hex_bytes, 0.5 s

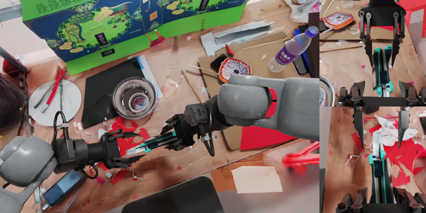R 18 637 99, -48 87 -14, -29 0 96, 45. L -55 609 80, 74 64 22, 28 0 -96, 61. Camera 772, 0 95 31, 100 0 0

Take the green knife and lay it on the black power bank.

800800800800800800C657FC8039F07F980B804C2D
